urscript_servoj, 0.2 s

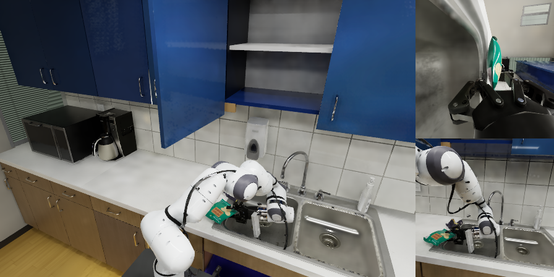R joints -27 54 -5 -91 54 77 -66, 514 -57 31, -12 97 -19, -2 19 98, 55. Camera -489 -381 962, 83 38 -41, 41 -91 0
servoj([-0.4798, 0.9392, -0.0850, -1.5903, 0.9441, 1.3405, -1.1471])
rq_move(92)

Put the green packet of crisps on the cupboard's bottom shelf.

servoj([-0.4864, 0.9381, -0.0711, -1.5957, 0.9503, 1.3336, -1.1462])
rq_move(145)
